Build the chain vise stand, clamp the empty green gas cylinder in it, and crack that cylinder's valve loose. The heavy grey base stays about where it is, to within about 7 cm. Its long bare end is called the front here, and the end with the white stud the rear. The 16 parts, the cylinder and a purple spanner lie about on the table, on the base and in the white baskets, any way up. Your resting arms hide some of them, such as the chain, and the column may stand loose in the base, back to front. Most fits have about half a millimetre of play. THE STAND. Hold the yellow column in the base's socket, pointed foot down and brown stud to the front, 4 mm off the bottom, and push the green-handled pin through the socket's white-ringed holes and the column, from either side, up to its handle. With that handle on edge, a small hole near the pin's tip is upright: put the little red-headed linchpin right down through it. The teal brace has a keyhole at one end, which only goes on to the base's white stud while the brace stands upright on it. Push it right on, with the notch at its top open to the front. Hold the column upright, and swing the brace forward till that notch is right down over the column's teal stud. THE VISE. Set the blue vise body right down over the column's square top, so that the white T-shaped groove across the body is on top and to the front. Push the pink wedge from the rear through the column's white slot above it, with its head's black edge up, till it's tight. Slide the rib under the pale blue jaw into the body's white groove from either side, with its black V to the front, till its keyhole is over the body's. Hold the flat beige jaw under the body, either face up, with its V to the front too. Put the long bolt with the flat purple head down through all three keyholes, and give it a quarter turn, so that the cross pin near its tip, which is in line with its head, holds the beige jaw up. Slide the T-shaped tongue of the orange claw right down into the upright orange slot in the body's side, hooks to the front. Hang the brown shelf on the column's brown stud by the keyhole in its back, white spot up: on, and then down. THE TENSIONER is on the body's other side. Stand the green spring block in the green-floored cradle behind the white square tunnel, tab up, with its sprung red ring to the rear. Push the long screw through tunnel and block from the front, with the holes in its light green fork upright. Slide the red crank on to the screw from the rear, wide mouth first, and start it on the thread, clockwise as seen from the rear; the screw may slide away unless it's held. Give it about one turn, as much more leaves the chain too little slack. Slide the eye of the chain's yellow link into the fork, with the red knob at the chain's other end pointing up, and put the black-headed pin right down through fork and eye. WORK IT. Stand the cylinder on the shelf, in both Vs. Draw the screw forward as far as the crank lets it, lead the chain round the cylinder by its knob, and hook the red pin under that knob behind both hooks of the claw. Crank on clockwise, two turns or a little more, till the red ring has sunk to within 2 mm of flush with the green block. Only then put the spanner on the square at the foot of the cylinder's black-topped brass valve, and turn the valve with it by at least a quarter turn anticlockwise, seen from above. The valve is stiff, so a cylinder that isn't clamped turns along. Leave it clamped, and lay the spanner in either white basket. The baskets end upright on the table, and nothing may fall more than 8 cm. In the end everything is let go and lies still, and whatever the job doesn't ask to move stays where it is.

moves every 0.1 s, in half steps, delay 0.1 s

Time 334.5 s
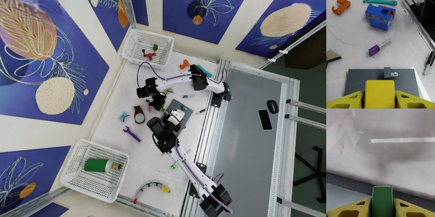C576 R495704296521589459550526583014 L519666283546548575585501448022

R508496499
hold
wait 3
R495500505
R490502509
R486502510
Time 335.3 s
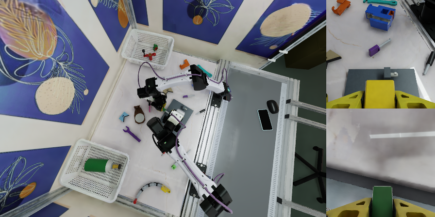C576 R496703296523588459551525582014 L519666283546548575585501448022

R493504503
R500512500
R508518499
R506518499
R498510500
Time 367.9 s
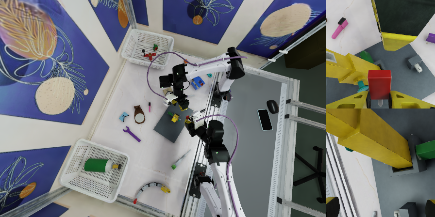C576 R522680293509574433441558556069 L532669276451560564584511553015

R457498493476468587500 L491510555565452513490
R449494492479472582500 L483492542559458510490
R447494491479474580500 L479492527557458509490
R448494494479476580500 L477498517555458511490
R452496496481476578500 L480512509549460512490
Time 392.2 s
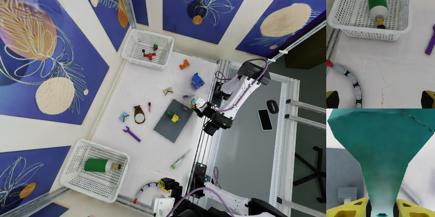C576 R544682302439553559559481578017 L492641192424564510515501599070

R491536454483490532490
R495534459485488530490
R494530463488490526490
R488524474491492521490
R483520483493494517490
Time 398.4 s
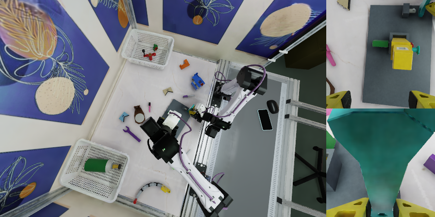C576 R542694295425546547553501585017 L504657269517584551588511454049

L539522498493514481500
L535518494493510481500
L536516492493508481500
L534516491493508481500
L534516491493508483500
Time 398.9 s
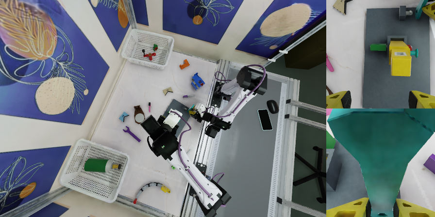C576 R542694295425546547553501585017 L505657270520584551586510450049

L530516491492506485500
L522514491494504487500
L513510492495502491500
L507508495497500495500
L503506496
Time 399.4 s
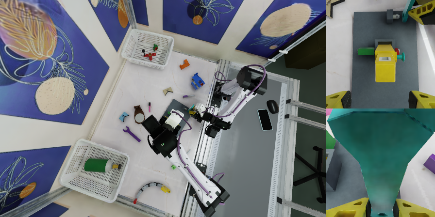C576 R542694295425546547553501585017 L509659269527584548585503447049

L500504498
L498504498
L500504498
L498504498
hold
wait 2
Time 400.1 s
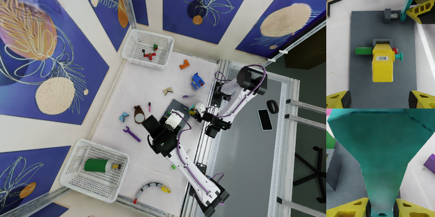C576 R542694295425546547553501585017 L510659269528584547585502447049

L505516507
L510530514
L513538522500500502500
L505526531505500507500
L499516532509498510500
L491512529509496510500
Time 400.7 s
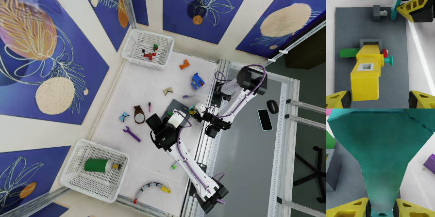C576 R542694295425546547553501585017 L514667270532584543584496445049

L490510525507496509500
L490504525509496510500
L490506523507496509500
L491506521507496509500
L490504523507496509500
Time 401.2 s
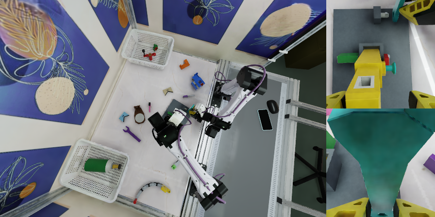C576 R542694295425546547553501585017 L515671272532584543583496445049

L491504521507496509500
L489500518505496509500
L488496514505496509500
L484494512505494509500
L484494512505494509500
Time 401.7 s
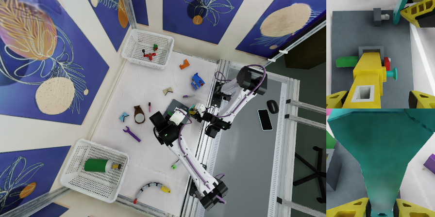C576 R542694295425546547553501585017 L516672273532584544583497445049

L484494512505496509500
L486492510505496509500
L487494508503496509500
L489494506503498507500
L493494503
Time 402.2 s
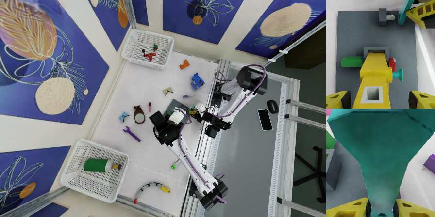C576 R542694295425546547553501585017 L515672274530584545584499446049

L498494502
L498494500
L500494500
L500494500
L502494500
L502494500
L502494500
L502494500
L502494500
L500494500
L500494500
L500496500
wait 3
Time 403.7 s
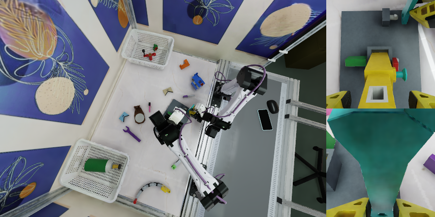C576 R542694295425546547553501585017 L514672275528584546585501447049

L500498500500500500460
L500498500500500500460
L500498500500500500472
L500498500500500500479
L500498500500500500479
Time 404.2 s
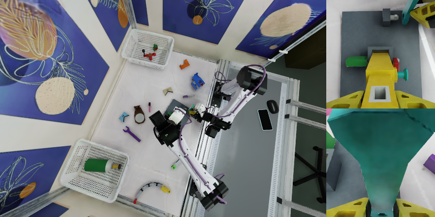C576 R542694295425546547553501585017 L514672275528584546585501447022

L500498500500500500479
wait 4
L503498507496500501490
L504498511491498505490
L508498515487498506490
L505498517485498506490
L507498517483498505490
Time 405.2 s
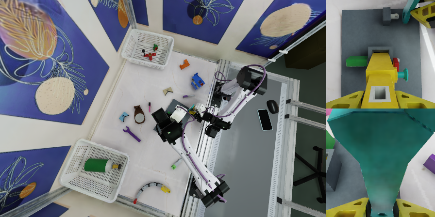C576 R542694295425546547553500585017 L515671276525587542584502446022

L507500517483498505490
L508500515483496505490
L510500516483496505490
L508502515485496506490
L508502515485496506490
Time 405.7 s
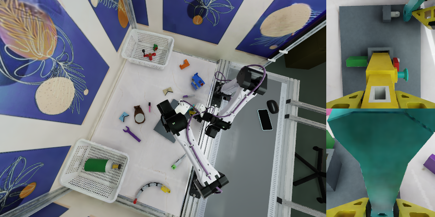C576 R542694295425546547553500585017 L517670280519593532584501446022

L506502511489496502490
L506502511489496504490
L506502513487496504490
L504502513489498502490
L503502509492498501490
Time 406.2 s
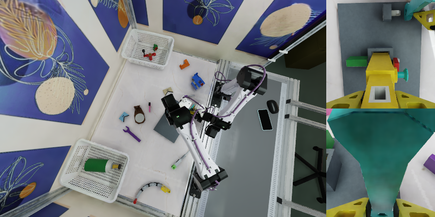C576 R542694295425546547553500585017 L519670282515596525584501446022

L502504502
hold
hold
hold
hold
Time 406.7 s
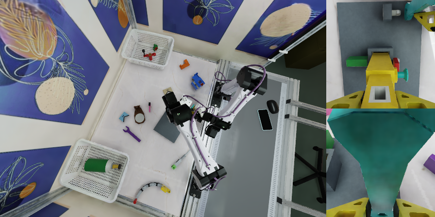C576 R542694295425546547553500585017 L519670283514596523584501446022

hold
hold
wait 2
R493502503
R489502506
R487502508498498500490
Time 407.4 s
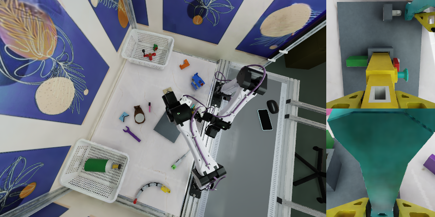C576 R542694295425546548553500585017 L519670283514596523585500447022

R488502502
R489498492491496503490
R490494486489498504490
R490494486489498504490
R490494488489500504490
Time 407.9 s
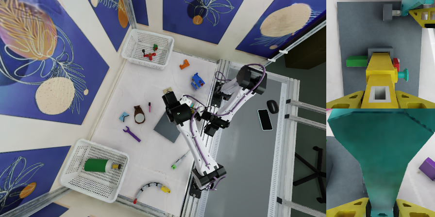C576 R541695297426546549553495585017 L519670283514596523585500447022

R492494489489500506490
R493494491491500505490
R495496493493500503490
R497498495
hold
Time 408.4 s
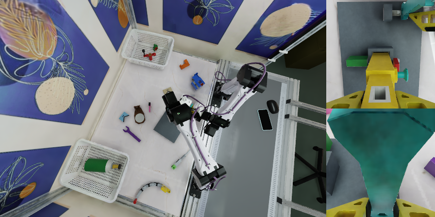C576 R541694296425547547553500585017 L519670283514596523585500447022

hold
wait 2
R498500502
R496500501
R493500503
R493498503
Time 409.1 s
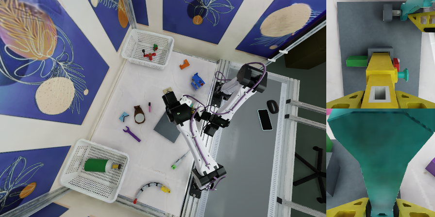C576 R540694296425547547553500585017 L519670283514596523585500447022

R493498503
R493498503
R495500503
hold
hold
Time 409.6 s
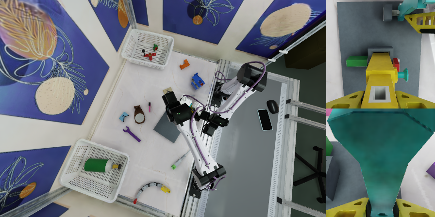C576 R539694297425547547553500585017 L519670283514596523585500447022

hold
R495502505
R490502509
R489502508
R487502508
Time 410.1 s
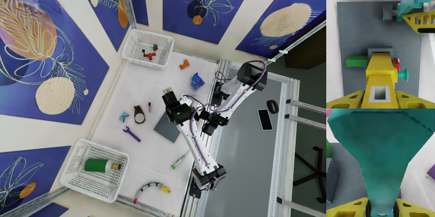C576 R538694297425547546553501585017 L519670283514596523585500447022

R487502508
R489500506
R493500503
hold
hold
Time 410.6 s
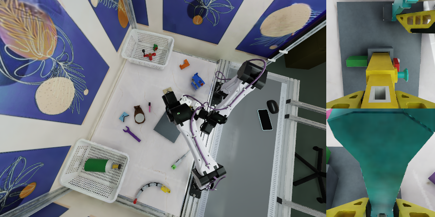C576 R536694298425548546553500585017 L519670283514596523585500447022

hold
R498502500504500501490
R498502500509500497490
R497502495515500492490
R497502493522500487490
R495502493529500484490
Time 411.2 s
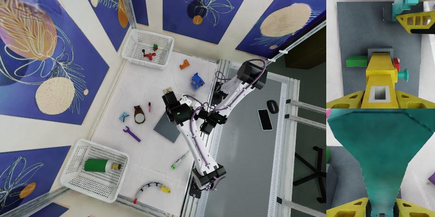C576 R536694298426547547552498585017 L519670283514596523585500447022

R495502491531500483490
R495502493531500483490
R495502493531500483490
R495504493531500483490
R495504493533500481490
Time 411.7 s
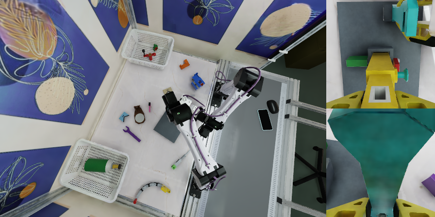C576 R535694297430546554551480583017 L519670283514596523585500447022

R495504493533500481490
R497504493533500481490
R497504493533500481490
R497506493533500481490
R497506493531500483490
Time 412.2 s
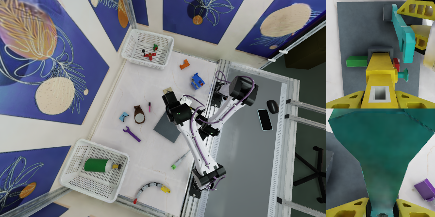C576 R534695295434543562548460578017 L519670283514596523585500447022

R497506495531500483490
R499506496527500486490
R498504498525500486490
R500504498520500491490
R500504500515500492490
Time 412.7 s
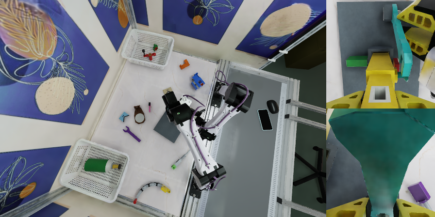C576 R534695294437539567544447573017 L519670283514596523585500447022

R500504500513500494490
R500502500511500496490
R500502500511500496490
R500502500511500496490
R500502502509500495490
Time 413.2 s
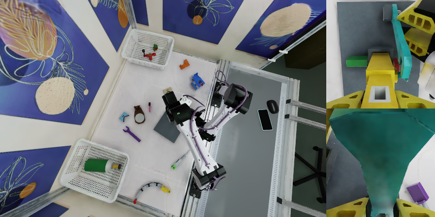C576 R534695294438538568543444571017 L519670283514596523585500447022

R502502502506500499490
hold
hold
hold
hold
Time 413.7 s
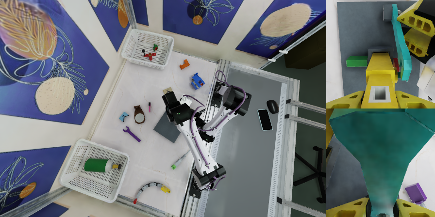C576 R534695294438537569543442570017 L519670283514596523585500447022

hold
R502502502502500498490
R500502500505500497490
R500502500507500497490
R500502500507500495490
R500502500507500497490
R500502500505502497490
R500502500505502497490
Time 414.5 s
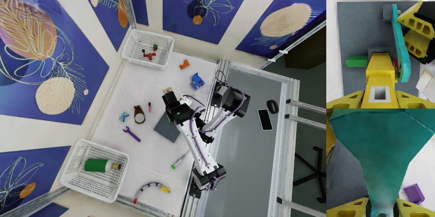C576 R533696293439536570541439567017 L519670283514596523585500447022

R500500500505502497490
hold
R500500500503502496490
R500502500505500497490
R500502500505500495490
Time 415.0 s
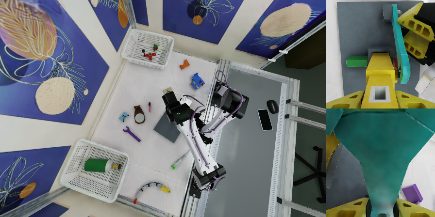C576 R533696293439535572541436565017 L519670283514596523585500447022

R500502500507500495490
R500502500507500493490
R498502498509500493490
R498502498509500493490
R500502498509500493490
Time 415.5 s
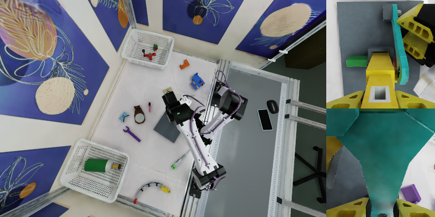C576 R533696293441534573540433563017 L519670283514596523585500447022

R500502498509500493490
R500502500509500493490
R500502500509500493490
R500502500507500493490
R500502500507500493490
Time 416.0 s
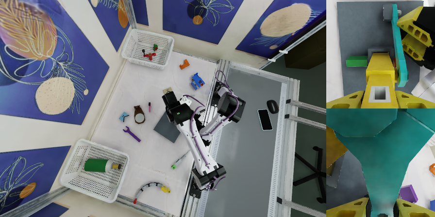C576 R533696293442532575538429560017 L519671283514596523585500447022

R500502500510500491490
R500504500510500491490
R500504500510500491490
R500502500510500491490
R500502500507500493490
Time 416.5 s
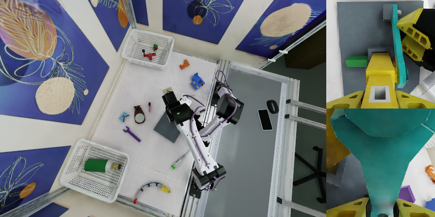C576 R533697292443530576536426556017 L519671283514596523585500447022

R500502500505500493490
R500502500505498493490
R500502500505498493490
R500502500505498493490
R500502500503500496490
R500500500500500500490
R500500500500500500514 L500500500500500500522
R500500500500500500511 L500500500500500500522
R500500500500500500509 L500500500500500500519
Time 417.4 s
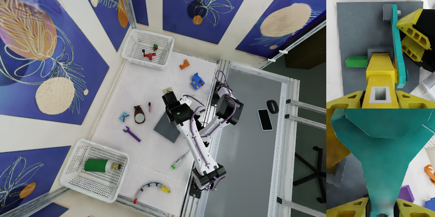C576 R533697292443530577536425556023 L519670283515596523585500447033

L494500497
L492500497
L492500497
R507498497493500505500 L491484492
R511498494489500506500 L488466488
R515498492484500510500 L489452494503500507500
R517498493480502513500 L492446499505502509500
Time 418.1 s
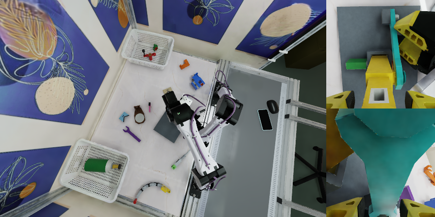C576 R532697293443529577536425555028 L519668284516596525585500447043

R520496491477502515500 L501458504506506511500
R520490491473502516500 L502466511508508513500
R517486493471504516500 L507472519510510516528
R517484495469504517500 L506466527515510521528
R515486494469504515500 L505456541524512526514
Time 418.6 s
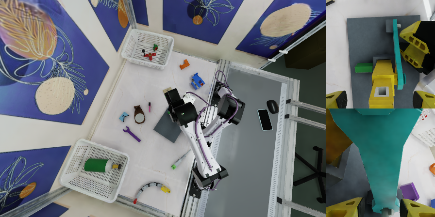C576 R534697291441531574539430560028 L521662286514595529583505444063

R517488497469504515500 L501446553532512529500
R515488494469504515500 L504430565543512535500
R515488494469504515500 L505416572551512537500
R515492494474504512500 L499420555544508531500
R515492496474504512500 L495408558547506532500
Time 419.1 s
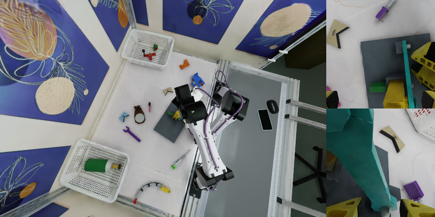C576 R535695291438534571544440567028 L526659296507591541577521439070

R515492496472504512500 L492402563551506533500
R515492496474504510500 L490416549544504527500
R513488496472504510540 L491402553548504528500
R512488498472504512540 L489388557554502529500
R514490500476504510540 L486398546548500526500
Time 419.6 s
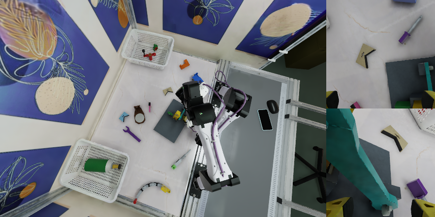C576 R535694291437537569546447571056 L529651305501582558571540442070

R513484510475508506526 L486386548554500527500
R509480520475512504516 L482374550558498528500
R509474534473516502500 L476358551566498529500
R507472542476516498500 L472344550572496528500
R506476548479518494500 L465336541576494529500
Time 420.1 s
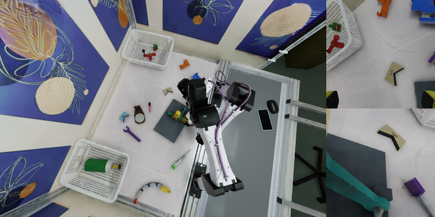C576 R536690294439541568551455573092 L528641313497566575565558451070

R509486534485512495500 L469356527563494524500
R509488532485512493500 L464350521563492522500
R512488536485512491500 L460342512567492523500
R513482545483514491500 L451332502571490524500
R513484534485510493500 L456350495560490520500
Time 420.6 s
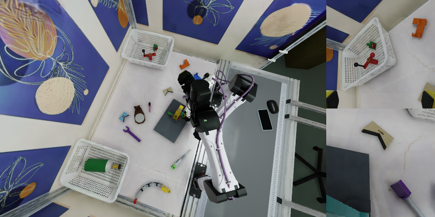C576 R536687301447547570554456571092 L526629319492544589561573469070

R504484523488508502500 L467366493550492518500
R501480531487510506500 L468362483552494519500
R499476542487514506500 L462354472560492520500
R499474542487514508500 L462360470556492517500
R497470544486514510500 L462344457562492518500
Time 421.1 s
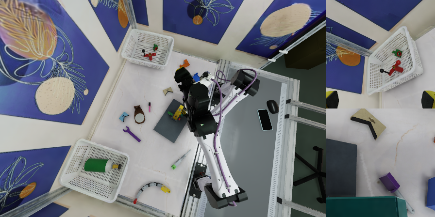C576 R538687305454554570554454571092 L520619320487526596557581485070

R493474531488510512500 L478358464552494517500
R501480533489510508500 L477354452556494517500
R504486527491506507500 L479362454552494515500
R508484538487510504500 L480360436557494513500
R509482542483512503500 L482352422561494512500
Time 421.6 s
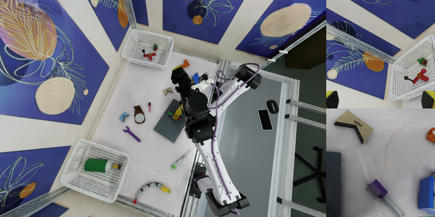C576 R538684311458556571559457568092 L516609317485508599553585502070

R509486532485510504500 L491366432553494509500
R512492526486508500500 L493360430553496509500
R516498525486506498500 L503370430550496506500
R519500530484508497500 L506388426546496501500
R519500530482508499500 L508396426543496499500
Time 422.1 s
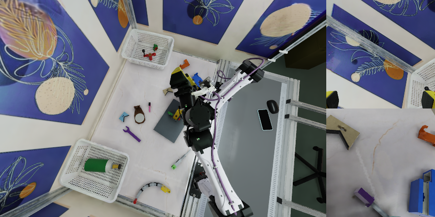C576 R539681318463559572564460566092 L515599309483490598552584517070

R517500521482506499500 L507398430540498501500
R514504514484506499500 L504402436536496500500
R513506510484504499500 L503410442534496502500
R511506508486504502500 L503416444532496501500
R511506506486504502500 L501422445530496501500
